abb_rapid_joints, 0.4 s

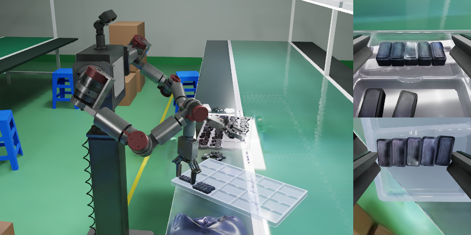R joints 149 -59 -108 -73 48 125 -25, 398 -352 23, -6 4 -100, 80 -60 -7, 70. L joints 34 81 7 -55 13 55 -113, 670 162 30, 91 -10 -41, -11 -99 0, 78. Camera 518 -1835 856, -10 93 -34, 99 11 0
T_ROB_R: MoveAbsJ [149.0,-58.5,-108.2,-72.7,48.4,124.5,-25.4], vmax, fine, tool0;
T_ROB_R: g_MoveTo 69.7;
T_ROB_L: MoveAbsJ [33.8,81.2,6.9,-54.9,12.6,54.8,-113.4], vmax, fine, tool0;
T_ROB_L: g_MoveTo 77.9;

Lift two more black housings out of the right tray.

T_ROB_R: MoveAbsJ [149.8,-58.3,-107.9,-72.8,48.9,125.6,-25.2], vmax, fine, tool0;
T_ROB_R: g_MoveTo 63.8;
T_ROB_L: MoveAbsJ [32.7,79.8,5.7,-58.2,11.3,56.2,-111.0], vmax, fine, tool0;
T_ROB_L: g_MoveTo 82.6;
